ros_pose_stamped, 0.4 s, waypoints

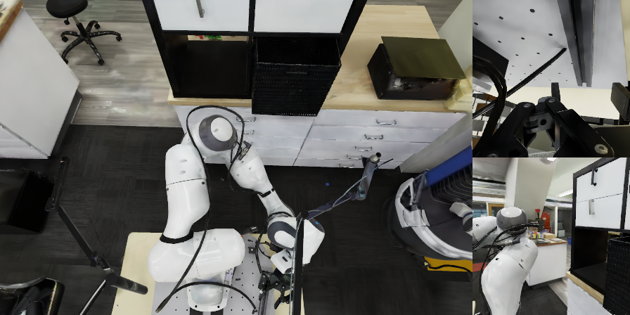R -120 -220 -3, -67 42 -62, -42 -89 -16, 58. Camera -78 -105 1047, 45 0 -89, 1 -100 0
pose: {position: {x: -0.1200, y: -0.2196, z: -0.0033}, orientation: {x: -0.885, y: 0.159, z: 0.406, w: 0.165}}
gripper: {position: 0.0576}

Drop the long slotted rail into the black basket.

pose: {position: {x: -0.1208, y: -0.2181, z: -0.0101}, orientation: {x: -0.892, y: 0.156, z: 0.390, w: 0.169}}
gripper: {position: 0.0568}
